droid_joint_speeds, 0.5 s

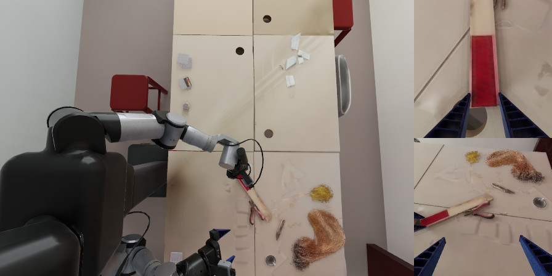R joints -11 -8 -6 -137 -15 87 -94, 442 -212 236, 80 14 -59, 18 -98 1, 103. L joints -51 16 -26 -47 55 50 132, 524 34 18, 34 -49 -80, -82 -58 0, 41. Camera 339 168 914, 0 8 -100, 100 2 0

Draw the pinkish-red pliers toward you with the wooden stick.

[0.00, 0.00, 0.00, 0.00, 0.00, 0.00, 0.00, 0.00, 0.03, -0.03, -0.09, -0.12, 0.10, 0.13, 0.25, 0.81]
